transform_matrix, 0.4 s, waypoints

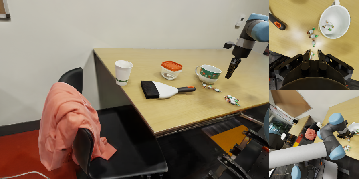R 439 -417 120, 1 -1 -100, 16 -99 1, 29. Camera 191 536 421, 60 -61 -51, -63 -76 16
matrix: 0.987 0.161 0.006 0.439 0.161 -0.987 -0.006 -0.417 0.005 0.007 -1.000 0.120; gripper: 0.029

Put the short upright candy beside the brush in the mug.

matrix: 0.987 0.161 0.003 0.457 0.161 -0.987 -0.005 -0.412 0.002 0.005 -1.000 0.051
